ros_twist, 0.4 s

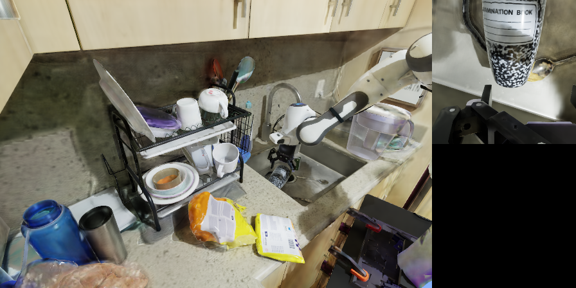R 531 -215 -21, 2 10 -100, -99 -10 -3, 88. Camera 225 609 630, 57 -64 -51, -75 -66 -1

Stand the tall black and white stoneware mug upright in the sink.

twist: {linear: {x: 0.017, y: 0.005, z: -0.101}, angular: {x: 0.13, y: 0.01, z: 0.01}}
gripper: {position: 0.088}
